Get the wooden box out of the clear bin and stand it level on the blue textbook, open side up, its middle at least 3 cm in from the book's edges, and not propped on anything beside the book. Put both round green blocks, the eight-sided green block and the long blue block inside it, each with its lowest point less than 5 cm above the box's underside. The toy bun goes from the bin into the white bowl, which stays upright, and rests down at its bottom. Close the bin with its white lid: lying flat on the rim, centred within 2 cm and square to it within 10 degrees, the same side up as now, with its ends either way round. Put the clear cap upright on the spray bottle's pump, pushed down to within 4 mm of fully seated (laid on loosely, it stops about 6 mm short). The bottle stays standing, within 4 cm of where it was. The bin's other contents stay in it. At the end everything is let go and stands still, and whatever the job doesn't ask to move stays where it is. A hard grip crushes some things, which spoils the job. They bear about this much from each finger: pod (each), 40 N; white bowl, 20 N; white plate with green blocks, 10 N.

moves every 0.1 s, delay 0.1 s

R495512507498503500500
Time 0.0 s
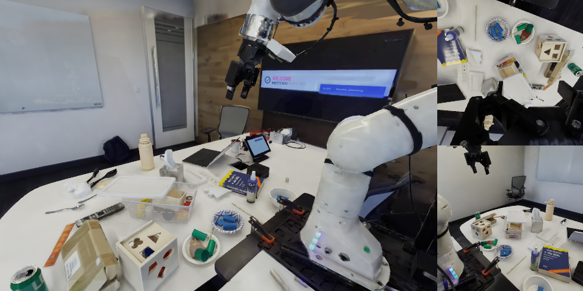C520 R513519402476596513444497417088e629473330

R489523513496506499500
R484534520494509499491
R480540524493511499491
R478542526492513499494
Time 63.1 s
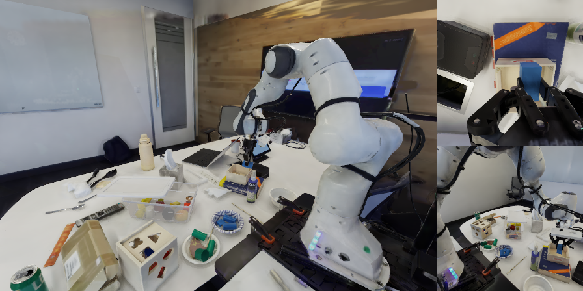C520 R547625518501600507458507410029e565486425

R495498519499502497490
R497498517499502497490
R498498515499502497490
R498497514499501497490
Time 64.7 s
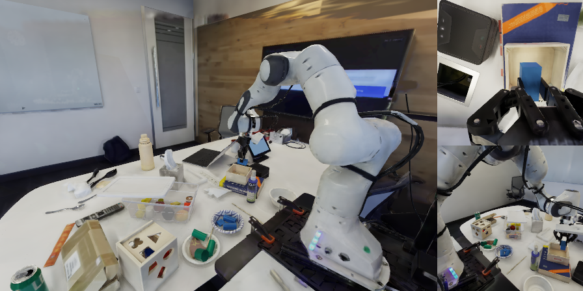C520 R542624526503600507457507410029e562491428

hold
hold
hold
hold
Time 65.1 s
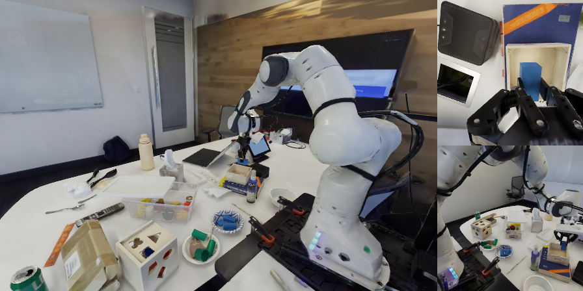C520 R542625526503600507457507410029e562492428

hold
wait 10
R503510500498499501490
R506521499496499502490
R508534499494498502490
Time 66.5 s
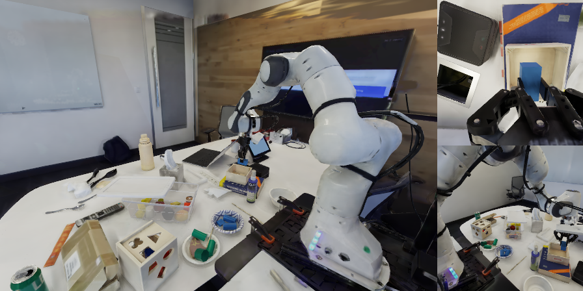C520 R542626526502600506457506410029e563493429

R508542501494498502490
R505540502495498502490
R501537503497498502490
R498531504
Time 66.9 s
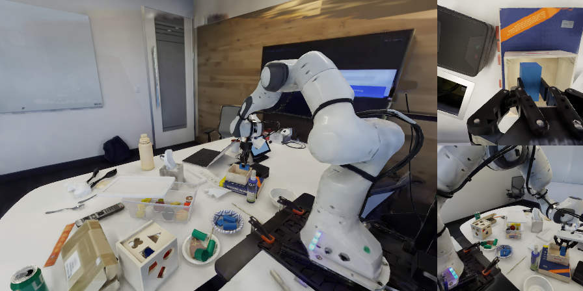C520 R546636525502600501457501410029e564498433

R496526504
R496522504
R496518505
R496516505
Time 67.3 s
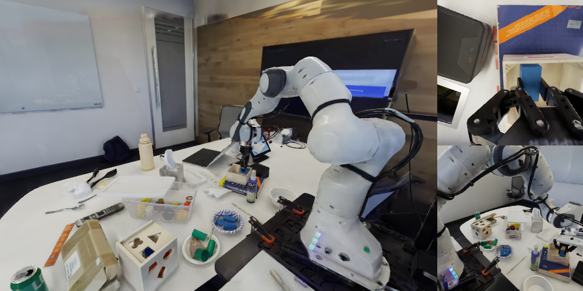C520 R546642524502600499458500409029e564503435

R497515505
R497515505
R497516504
R497515504
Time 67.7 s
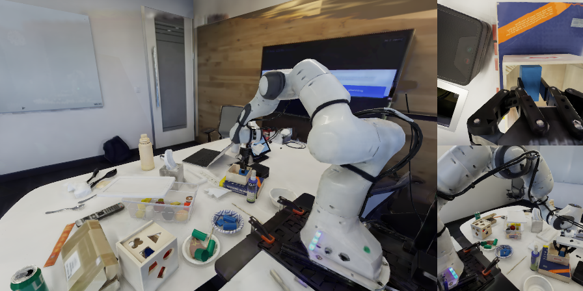C520 R546644525502600499458500409029e564505436

R497512504
R497509504
R497507504
R497506504
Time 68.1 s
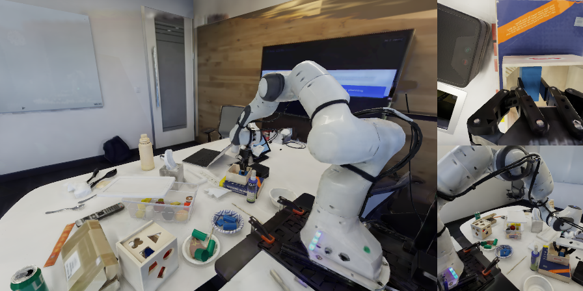C520 R545646525502600499458500409029e564506436

R498505503
R498504502
R499503501
hold
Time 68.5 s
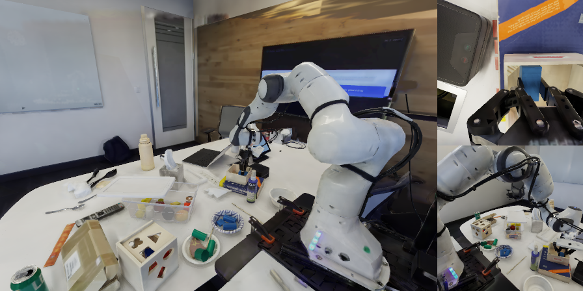C520 R545647526500600500459500409029e564507437

hold
hold
hold
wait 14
R501499499500500500514
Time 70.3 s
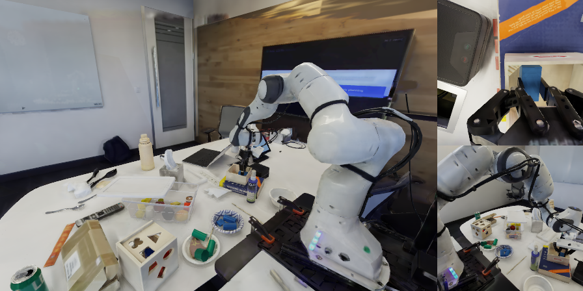C520 R545647526500600500458500409029e564508437

R501499499500500500509
R500499499500500500509
hold
hold
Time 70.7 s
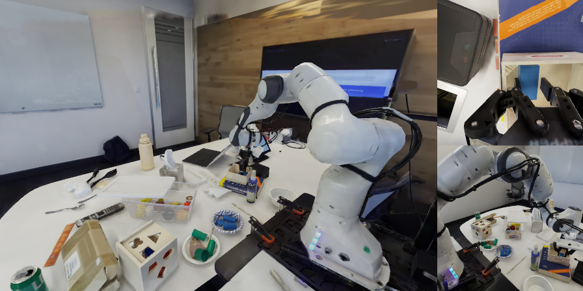C520 R545647526500600500458500409038e564508437

hold
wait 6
R501485498
R501470498
R497452490499498500500
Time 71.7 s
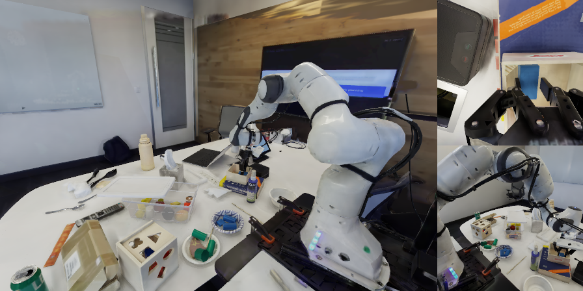C520 R545646526500600501458501409038e564505436

R494439481498496499500
R489451465496492499500
R486467454495489498500
R486485447495487497500
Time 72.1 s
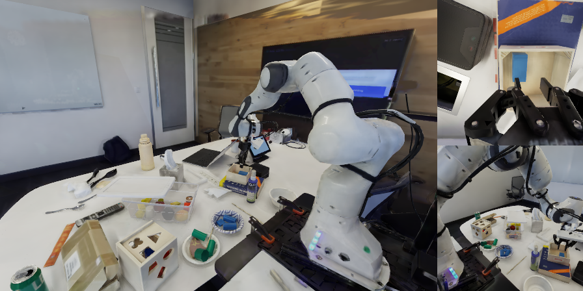C520 R541631522499600500463499407038e564496431

R491497456496489497500
R491501458497489497500
R490500460498488498500
R487499458498486498500
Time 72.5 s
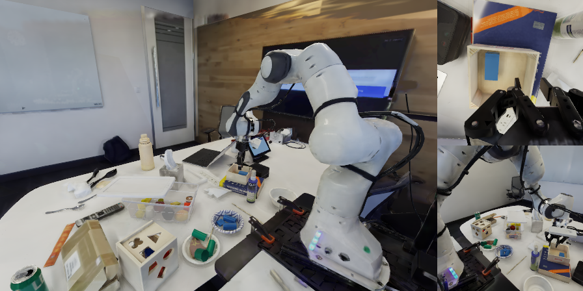C520 R537631508501600495472495404038e562489426

R489497467499489499500
R487496466499488499505
R487496465499487499505
R485497460499486498500
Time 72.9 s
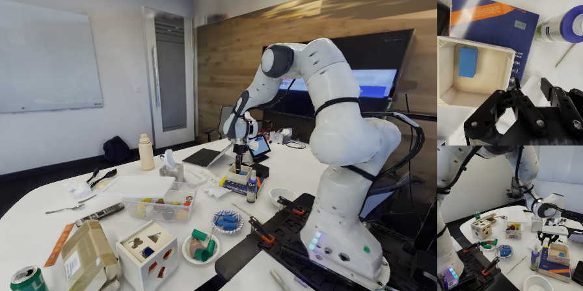C520 R532631497502600491482492402043e561485422

R488497469500488499500
R486496467500488499500
R486496466499487499500
R484496462499486499500
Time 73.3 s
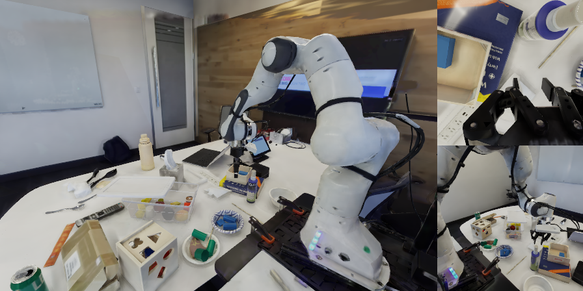C520 R528632485504599489492489401043e560482419

R487496471500489499500
R486496470500488499500
R486496468499487499500
R483497463499486499500
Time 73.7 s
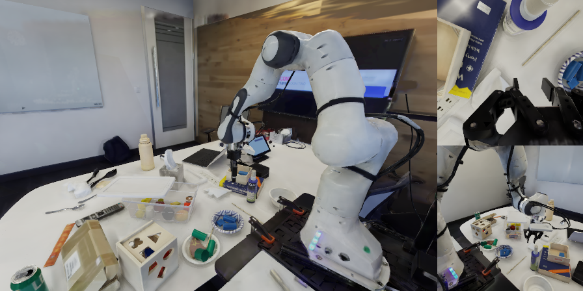C520 R524632474505599487502487401043e558479415

R486497472500489499500
R485496471500488499500
R485496469500487499500
R482496465499486499500
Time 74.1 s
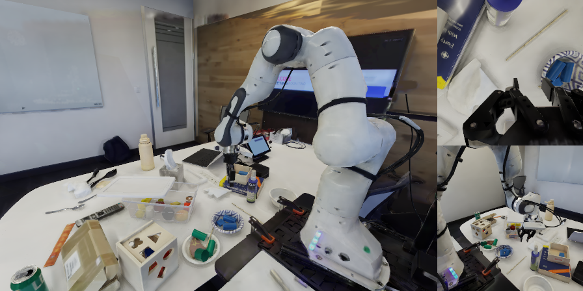C520 R519632462508598484512484402043e557477412

R485496473500489500500
R484496472500488500505
R484496471500487500505
R482497466500486500500
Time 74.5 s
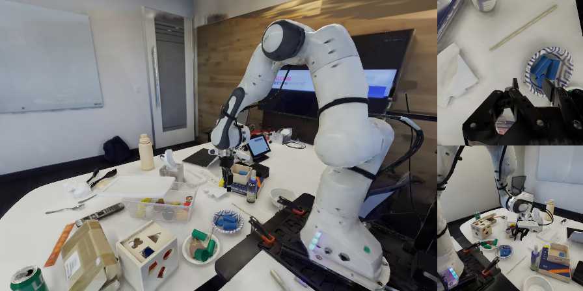C520 R515632451510598482522481404048e555475409

R484497474500488500500
R483497472500488500500
R482496471500487500500
R480496467500486500500
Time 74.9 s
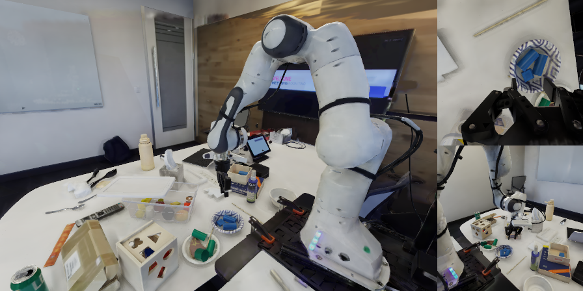C520 R511633440512597481532478408048e553474406

R483496474500488500500
R482496473500488500500
R482496471500488500500
R480497467499487500500
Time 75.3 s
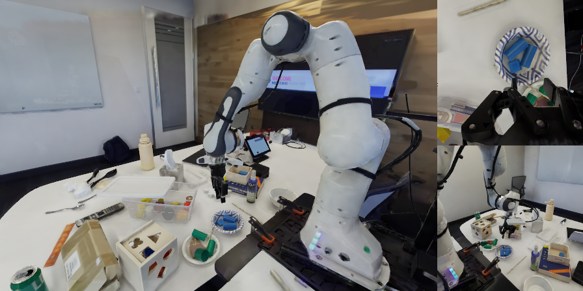C520 R506633429515597480541476412048e551473403

R483496474500489500500
R482496473500488500505
R481496471499487500505
R479496466499486500500
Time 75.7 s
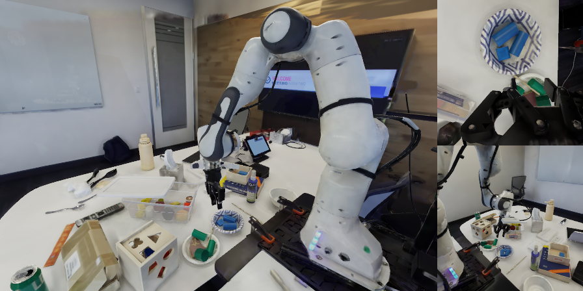C520 R502633418517596479550474417053e549473400

R482496474499488500500
R482496472499488499500
R481497471499487499500
R479497466498486499500
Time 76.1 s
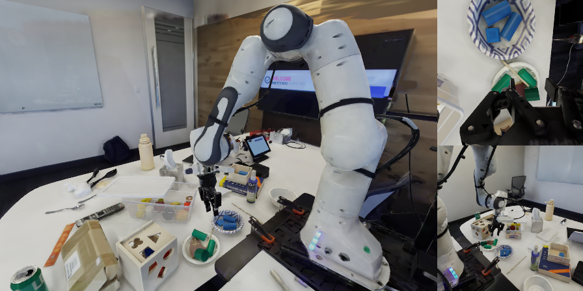C520 R498633407519596479558472424053e546473397

R481498474499489499500
R481499474499489499500
R481500477499489499500
R481501477499490499500
